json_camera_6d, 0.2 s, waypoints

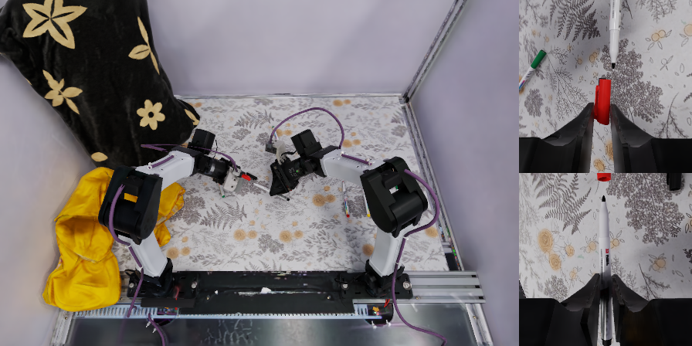R 43 55 1007, -76 33 57, 42 -42 80, 10. L -59 9 1022, 82 28 51, -36 93 8, 14. Camera 972, -2 -50 -87
{"right": {"position": [0.043, 0.055, 1.007], "rotation": [-0.503, -0.846, -0.178, 0.420, -0.419, 0.805], "gripper": 0.010}, "left": {"position": [-0.059, 0.009, 1.022], "rotation": [0.449, 0.246, -0.859, -0.365, 0.928, 0.075], "gripper": 0.014}}

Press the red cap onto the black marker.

{"right": {"position": [0.043, 0.055, 1.007], "rotation": [-0.503, -0.846, -0.179, 0.420, -0.420, 0.805], "gripper": 0.000}, "left": {"position": [-0.057, 0.016, 1.026], "rotation": [0.438, 0.212, -0.874, -0.358, 0.932, 0.047], "gripper": 0.000}}
